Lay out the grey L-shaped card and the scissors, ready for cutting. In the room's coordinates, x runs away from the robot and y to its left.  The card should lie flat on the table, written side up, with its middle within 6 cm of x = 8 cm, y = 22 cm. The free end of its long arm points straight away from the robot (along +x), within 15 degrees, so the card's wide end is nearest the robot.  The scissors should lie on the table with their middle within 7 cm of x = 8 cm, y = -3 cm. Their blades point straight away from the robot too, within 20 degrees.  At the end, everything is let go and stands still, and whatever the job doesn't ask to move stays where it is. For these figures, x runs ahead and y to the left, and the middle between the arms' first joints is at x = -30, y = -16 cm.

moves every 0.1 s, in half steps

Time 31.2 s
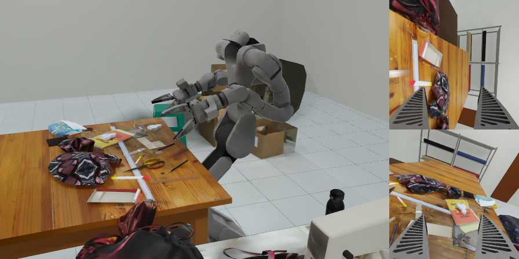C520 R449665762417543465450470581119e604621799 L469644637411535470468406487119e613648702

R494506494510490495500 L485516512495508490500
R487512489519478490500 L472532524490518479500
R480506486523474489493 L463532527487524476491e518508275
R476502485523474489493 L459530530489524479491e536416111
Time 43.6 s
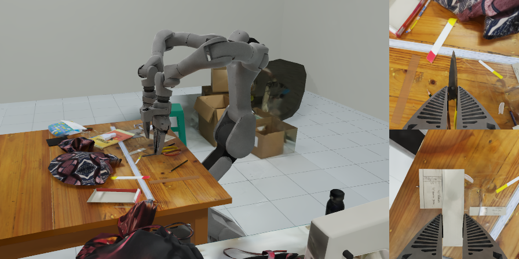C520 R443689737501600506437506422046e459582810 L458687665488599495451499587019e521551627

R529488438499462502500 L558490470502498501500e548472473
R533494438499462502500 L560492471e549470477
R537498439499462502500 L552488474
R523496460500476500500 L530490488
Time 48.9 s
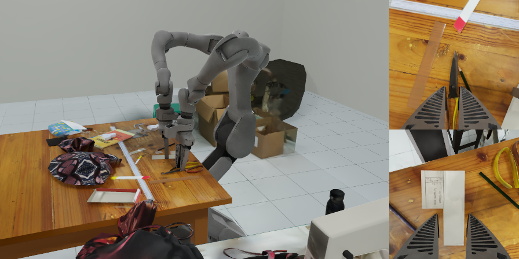C520 R460700701496600504510505401065e455578776 L483701656489599494448499586029e529549622

R490422516500500500509 L491432514503510497516
R483406534500500500509 L483420528504520495516
R474424548499500502508 L474444537502522494516
R469448555 L472474547501518496509
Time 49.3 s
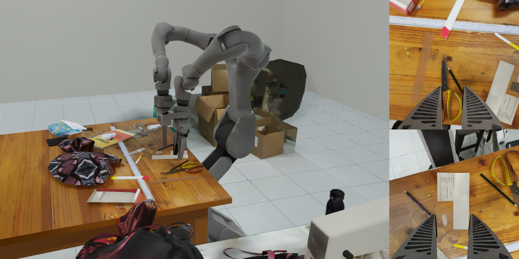C520 R457686708496600505510505401075e455569784 L480689663491600498459498591048e531542625

R472464558 L478492547500516494505
R472470560 L480500550500516494507
R470476564 L477504551500514494507
R469478563e515472563 L479506552502514494500
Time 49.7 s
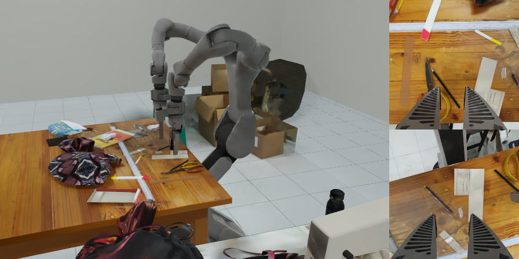C520 R452681721496600505510505401076e457565797 L474688673495600500468499595055e522542632

R469476563498500499505e518472562 L478506554502514494507
R468472559497500501505 L478506556500514494507
R471474557 L481506553500514494505
R472478560 L485516552502514494508
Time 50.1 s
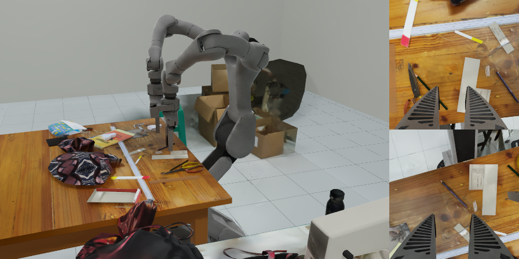C520 R447678734496600505509505401080e461562809 L469688684497600501478499597063e514547637

R471478562 L485520552502514494507
R473478556 L482516549500514494500
R481484534 L491512531500510494500
R483486528500500500506e515480518 L500524517501506496500
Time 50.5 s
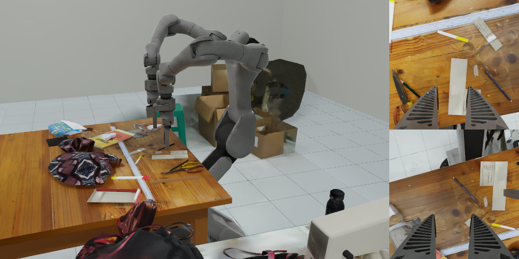C520 R443676744496600505509505401081e465561818 L466691692501600502485499599067e508553641

R484488532500500500506e515478518 L500530511
R483482524 L495528509499504502500e483498528
R487486519 L488524504499506504500e484492532
R488490517 L482514502497506503500
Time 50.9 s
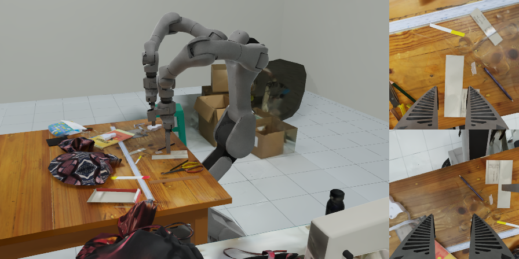C520 R440674749496600504509504401085e467559821 L466695695502600503487498599067e506554645

R490492516 L485512499
R491492514e507482505 L492512497
R493494512e508478501 L493512495
R492490505 L491512497
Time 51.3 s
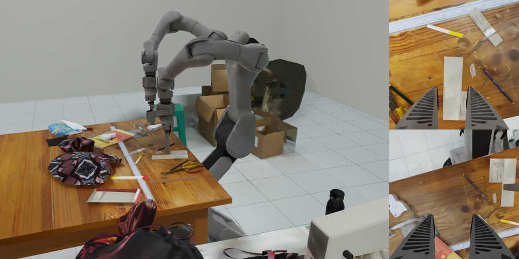C520 R439673752496600505509505401085e468557822 L466697696502600502488498599067e504554647

R494492506 L492512497499504502500e495494513
R495494509 L491512497e495494513
R495494507 L489504496
R497494503 L491502495
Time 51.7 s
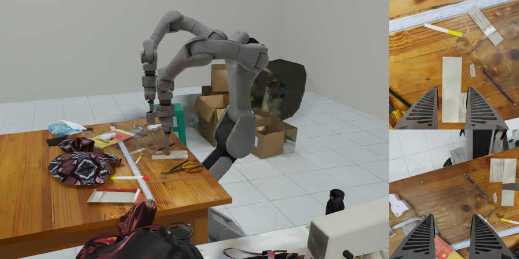C520 R438673753496600504509504401085e469557823 L465699696503600502489498599067e503554649

R497496501e503488499 L494502494
Re501490496 L492502493
R499496497 L492502493
R501496498 L495500496
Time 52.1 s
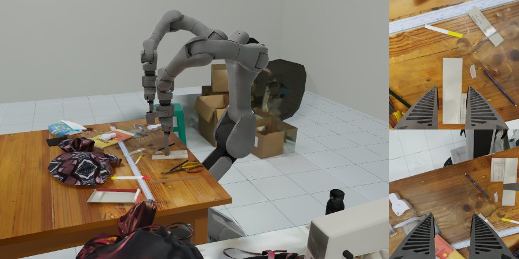C520 R438673753496600505509505401085e469556823 L465699696502600502489498599067e503554649

hold
hold
hold
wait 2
L498504499499502502496
